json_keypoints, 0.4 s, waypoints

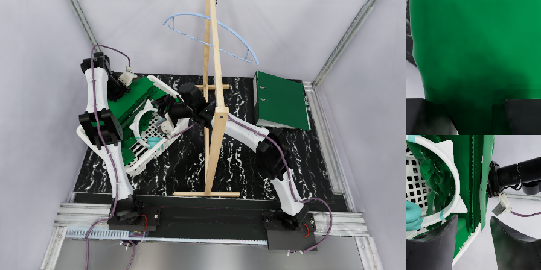R 373 232 231, 7 94 -33, 24 31 92, 46. L 465 435 124, 20 -14 -97, -61 -79 -1, 21. Camera -135 45 918, 50 0 -87, 3 -100 2
{"right": {"points": [365.3, 119.2, 270.3, 365.3, 222.0, 200.2, 381.0, 242.2, 260.9]}, "left": {"points": [441.3, 452.2, 240.2, 452.8, 419.5, 123.6, 477.7, 451.4, 124.1]}}

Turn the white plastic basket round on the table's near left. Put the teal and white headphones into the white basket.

{"right": {"points": [357.7, 61.8, 286.9, 368.8, 164.4, 217.4, 385.8, 182.7, 278.0]}, "left": {"points": [453.1, 437.4, 249.6, 472.1, 415.0, 132.9, 487.9, 427.1, 134.8]}}
